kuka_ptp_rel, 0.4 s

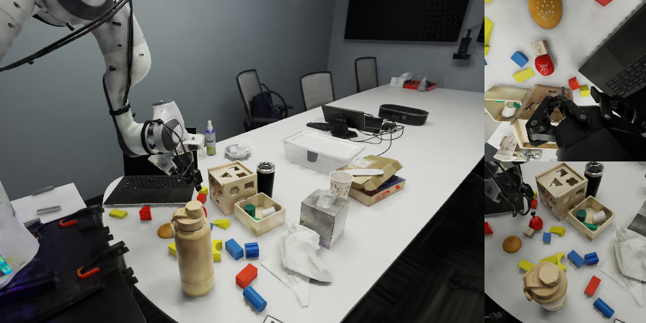R joints 20 44 -8 -125 -27 182 39, 551 147 90, 23 0 -97, -2 100 -1, 64. Camera 124 -655 630, 57 69 -44, 76 -64 -1

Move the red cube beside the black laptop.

PTP_REL {A1 -0.27, A2 -0.18, A3 0.29, A4 -0.02, A5 0.10, A6 -0.22, A7 -0.20}
GRIP(63.8)
